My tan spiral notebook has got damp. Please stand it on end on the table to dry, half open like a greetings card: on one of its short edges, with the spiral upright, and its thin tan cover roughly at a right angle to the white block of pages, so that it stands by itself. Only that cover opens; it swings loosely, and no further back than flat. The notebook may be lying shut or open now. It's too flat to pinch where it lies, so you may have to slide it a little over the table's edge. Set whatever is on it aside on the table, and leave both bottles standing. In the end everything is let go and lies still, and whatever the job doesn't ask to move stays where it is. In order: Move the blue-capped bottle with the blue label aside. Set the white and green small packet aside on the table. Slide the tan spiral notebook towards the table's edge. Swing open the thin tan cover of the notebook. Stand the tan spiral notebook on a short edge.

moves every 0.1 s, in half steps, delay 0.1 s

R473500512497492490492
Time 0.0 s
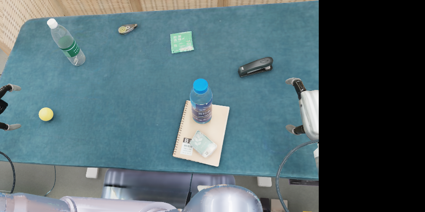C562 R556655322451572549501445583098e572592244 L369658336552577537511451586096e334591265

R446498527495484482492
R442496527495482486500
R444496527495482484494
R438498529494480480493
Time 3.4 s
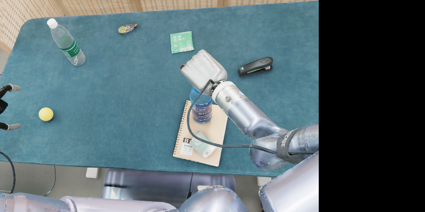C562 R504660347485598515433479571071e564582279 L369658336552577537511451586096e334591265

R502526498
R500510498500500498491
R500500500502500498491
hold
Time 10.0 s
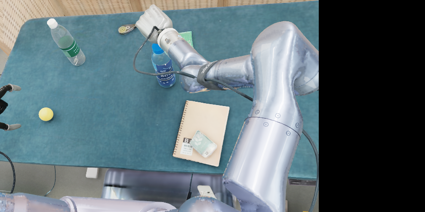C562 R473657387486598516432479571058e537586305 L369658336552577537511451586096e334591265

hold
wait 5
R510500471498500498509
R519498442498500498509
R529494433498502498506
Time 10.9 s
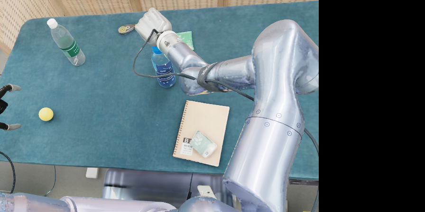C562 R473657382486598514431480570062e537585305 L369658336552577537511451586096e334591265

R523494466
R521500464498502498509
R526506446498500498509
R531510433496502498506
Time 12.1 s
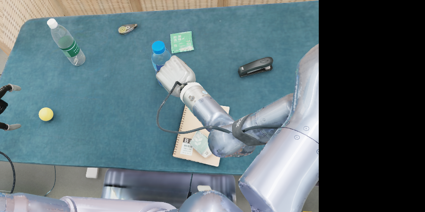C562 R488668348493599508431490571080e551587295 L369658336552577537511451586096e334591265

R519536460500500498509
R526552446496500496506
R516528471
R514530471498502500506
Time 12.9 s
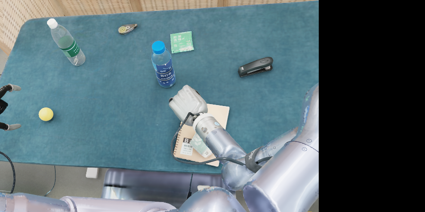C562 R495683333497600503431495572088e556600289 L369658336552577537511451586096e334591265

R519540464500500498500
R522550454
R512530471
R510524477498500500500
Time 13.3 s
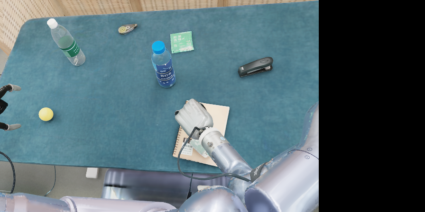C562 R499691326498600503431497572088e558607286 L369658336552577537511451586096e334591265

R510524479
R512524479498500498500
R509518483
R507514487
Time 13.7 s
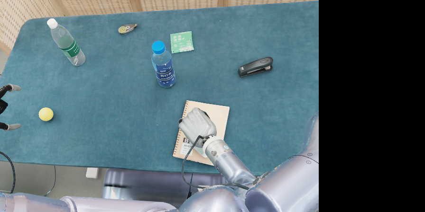C562 R501696322499600501430499572088e558610283 L369658336552577537511451586096e334591265

R505512490
R505510490498502500500
R505510492
R505510492
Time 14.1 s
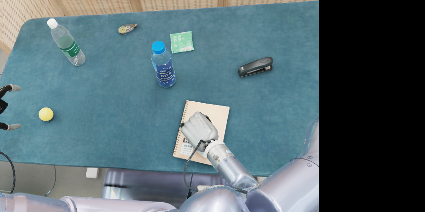C562 R502698320500600501431499572088e559612282 L369658336552577537511451586096e334591265

R505510492
R501506494
hold
hold
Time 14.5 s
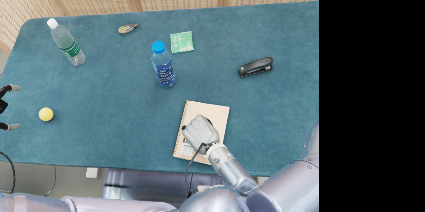C562 R503700319500600500431500572088e559613281 L369658336552577537511451586096e334591265

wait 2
R502516500
R500528500
R500530498
R498524498
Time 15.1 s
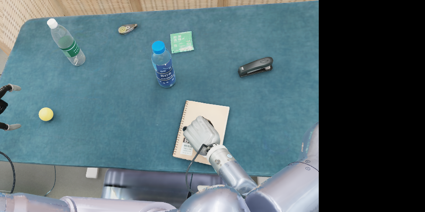C562 R503703319500600501431499573089e558616280 L369658336552577537511451586096e334591265

R498520498
R498516498
R498514498
R500516498
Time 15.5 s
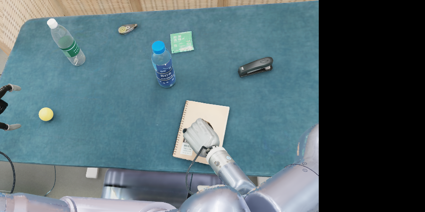C562 R503707319500600501431499573089e557619279 L369658336552577537511451586096e334591265

R498516498
R498514498
R498508498
hold
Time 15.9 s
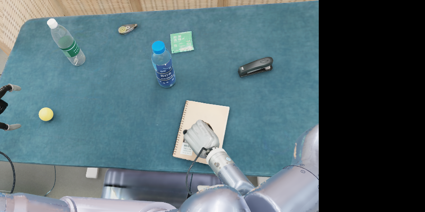C562 R503710319500600501431499573089e556620279 L369658336552577537511451586096e334591265

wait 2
R500502498
R500506498
R500508500
R500506500
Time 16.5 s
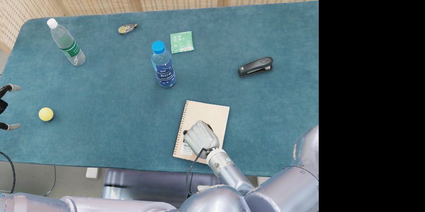C562 R503711319499600500431499572089e556621279 L369658336552577537511451586096e334591265

R500506500
R500500500
hold
R500498500
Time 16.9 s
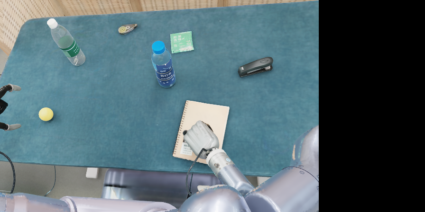C562 R503711319499600501431499572089e556621279 L369658336552577537511451586096e334591265

hold
hold
R502498504
R502496504
R500498504502500500487
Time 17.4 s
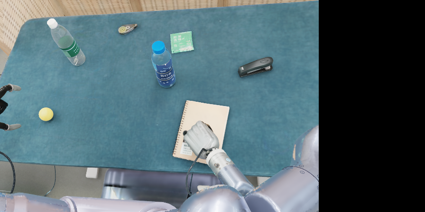C562 R503711319499600500431499572089e556621279 L369658336552577537511451586096e334591265

R500498502502500500487
R500498500500500500494
hold
hold
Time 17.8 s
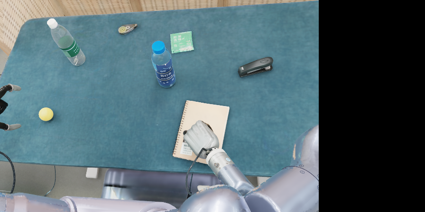C562 R503711319499600501431499572083e556621279 L369658336552577537511451586096e334591265

hold
R500500500500500500485
R500500500500500500485
R500500500500500500495
hold
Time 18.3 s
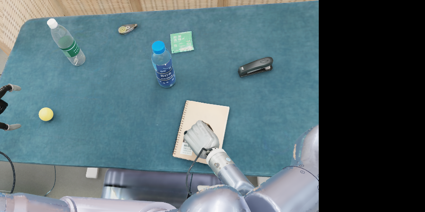C562 R503710319499600501431499572072e556620279 L369658336552577537511451586096e334591265

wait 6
R500472500
R500444500
R500458504
R504488504
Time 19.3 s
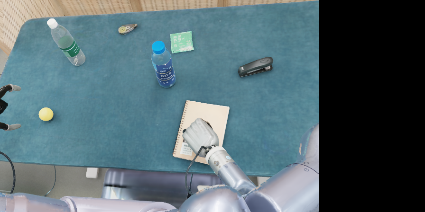C562 R502704319499600500431499572072e558617280 L369658336552577537511451586096e334591265

hold
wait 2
R525494516500504500500
R551488530500510500500
R563482539502510498500
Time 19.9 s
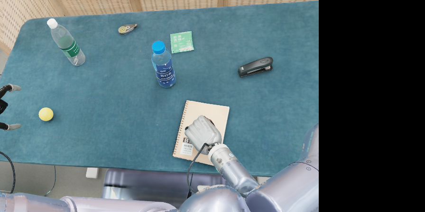C562 R506703320499600500433499574072e559614280 L369658336552577537511451586096e334591265

R561488537500510498500
R563492539502510498500
R561494537502512498500
R561498537500512498500
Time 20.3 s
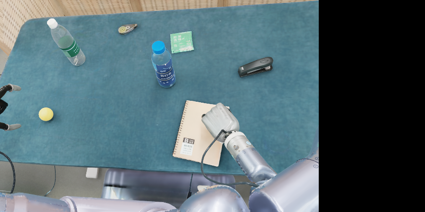C562 R518701328499600501439499579072e561607280 L369658336552577537511451586096e334591265

R561502539500510500500
R561504539502510498500
R559506537500510498500
R559508535500510500500
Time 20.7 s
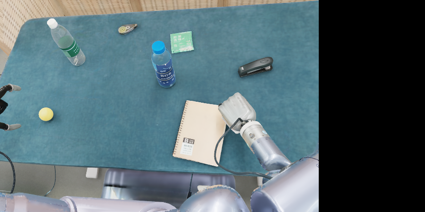C562 R531702335499600500446499584072e562605280 L369658336552577537511451586096e334591265

R561508537502510498500
R559512535500510498500
R557514535498512498500
R557514535500510498500
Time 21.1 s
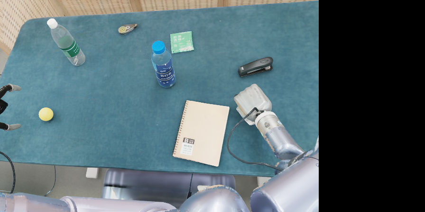C562 R544704343500600500453500588072e562605281 L369658336552577537511451586096e334591265

R553520536500510500500
R553528532500510500500
R530520518
R508522503
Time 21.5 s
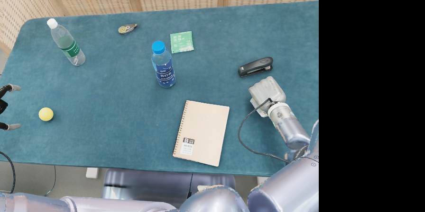C562 R555707350500600501460499591072e560608281 L369658336552577537511451586096e334591265

R500530500
R500528496
R498520494
R498510496500500500509
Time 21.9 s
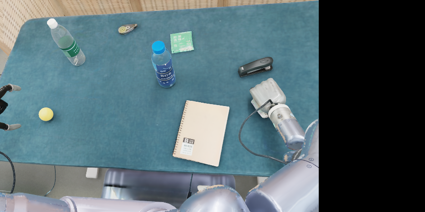C562 R556711351500600501460499591072e559613281 L369658336552577537511451586096e334591265

R498506498500500500509
R500502498500500500514
R500500498500500500511
R500494498500500500515
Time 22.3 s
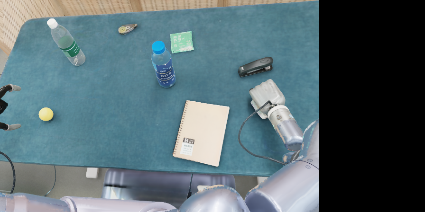C562 R556712350500600501460499591075e558613281 L369658336552577537511451586096e334591265

R500486498500500500513
R502458500500500500508
R500432504
R503450508
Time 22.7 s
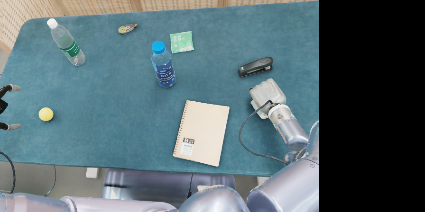C562 R555707349500600500459500591086e560609281 L369658336552577537511451586096e334591265

R502482506
hold
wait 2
R470498502492508499500
R440496505486516497500
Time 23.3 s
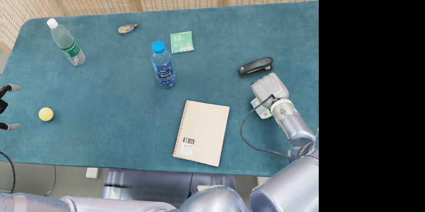C562 R555703350502600499460501592086e561604282 L369658336552577537511451586096e334591265

R426494508486518503500
R432496508486520501496
R430498506484522499500
R426498506486520501500
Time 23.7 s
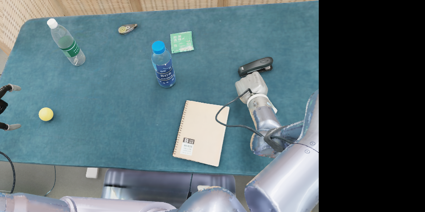C562 R542703351504599488472512595086e556600290 L369658336552577537511451586096e334591265

R430500506486518501500
R430502506484520499500
R430502506486518499500
R428502504486518499494
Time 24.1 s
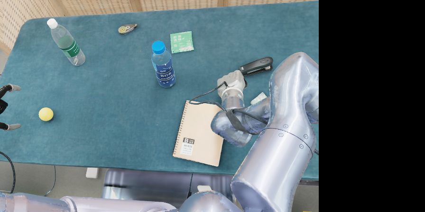C562 R528703352502597477485523596086e544598301 L369658336552577537511451586096e334591265

R432504504484518499494
R432502506486516499500
R458502501492512501500
R466502499494510500500
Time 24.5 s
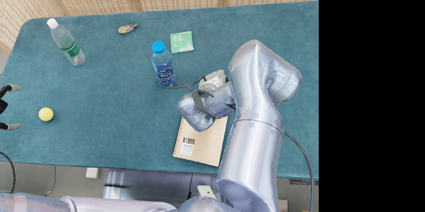C562 R516703352500595468496532595084e530597308 L369658336552577537511451586096e334591265

R472502500494510499500
R464500503494508500500
R474502500494506499500
R480502502496506498500
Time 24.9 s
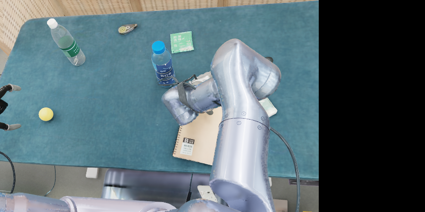C562 R510704353499593463502537593084e523597310 L369658336552577537511451586096e334591265

R482502500496506500500
R484500501
R484500501498504500500
R484500501496504500500
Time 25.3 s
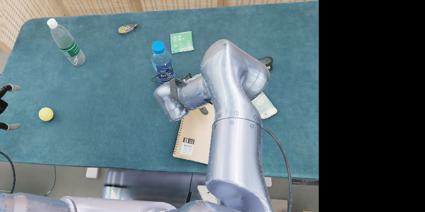C562 R507704353498592461505539592084e519598311 L369658336552577537511451586096e334591265

R486500501
R492500501
R496502498
hold
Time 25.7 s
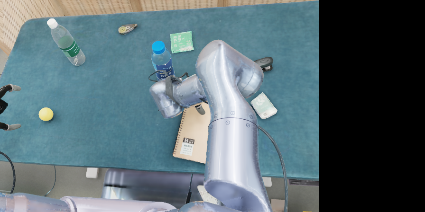C562 R505704353497592460506540591084e517598311 L369658336552577537511451586096e334591265

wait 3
R500506500
R500510500
R500512500
R502514500
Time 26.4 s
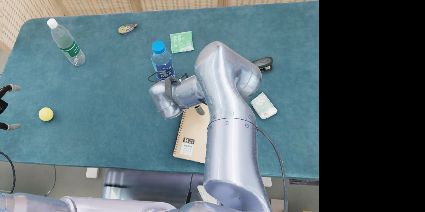C562 R504705353497592460506540591084e517599311 L369658336552577537511451586096e334591265

R502516500
R502512498
R502508498
R502508500
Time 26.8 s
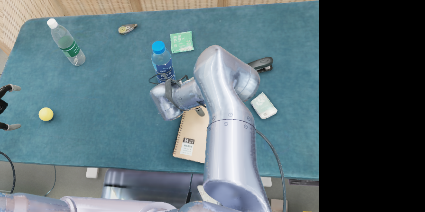C562 R504707353497592460506540591084e516601311 L369658336552577537511451586096e334591265

R502508500
R502508500
R502508500
R502508500
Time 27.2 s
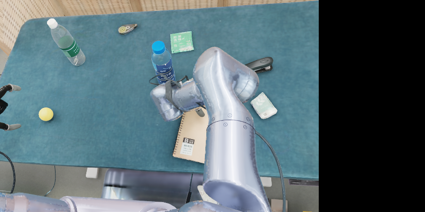C562 R504709353497592460506540591084e516602311 L369658336552577537511451586096e334591265

R502508498
R502506498
R500500500
hold
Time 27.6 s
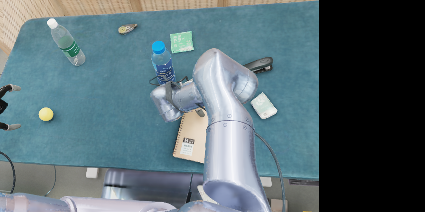C562 R504709353498592460506540591083e516603311 L369658336552577537511451586096e334591266

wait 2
R500500496 L528512494501512508500
R501498492 L553524488499526516500
R501498492 L545520490499520510500
R499498488 L543520490501520510500
R497498482 L555528487499526514500
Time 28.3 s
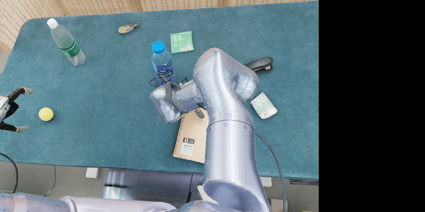C562 R504709351497591459506541591083e516602311 L377661334549581531526452584096e334592268

R499498488 L545522490499520510500
R492498475 L543520490499520512494
R484498455 L555528487499526516494
R487500463 L545520488499520510500
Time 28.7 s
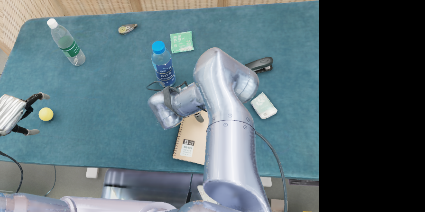C562 R503709346497592460507540591083e516603311 L386666332545586523544456578094e335593272

R487500465 L545520488499520510500
R484498455 L557526487501526516500
R485500463 L547518490501522510500
R485500467 L545520488499520510500
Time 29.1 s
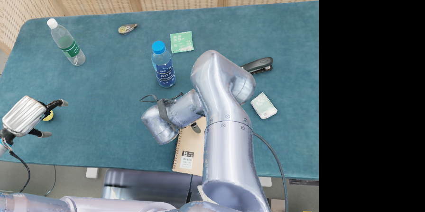C562 R500709338497591459506541591083e515604311 L396670330540590517559460570093e336594277

R483498459 L555528485499526516500
R485500465 L547520488499520510500
R490500477 L545520488499520510495
R492498481 L555526487499526516495
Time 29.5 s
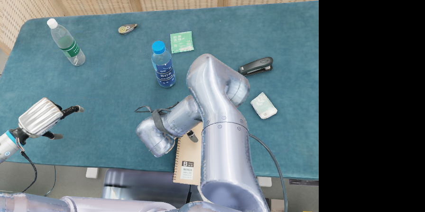C562 R498709331497591459506541591083e513606310 L405675328534593512572466560092e338595282

R491500483 L545518488499520510500
R496498498 L545518488499520510500
R501494508 L555526487499526516500
R501494508 L545518490499520510500
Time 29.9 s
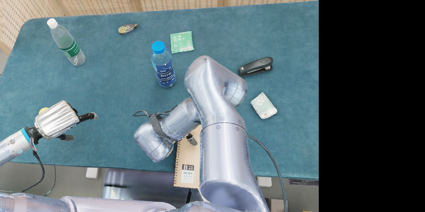C562 R497709329498591459506541591083e512606310 L414679325526596506584474548088e341595288

R500478506 L546518492501520510500
R500460506 L557526489501526516500
R501466510 L547518490499520510500
R500484506 L545518490499520512495
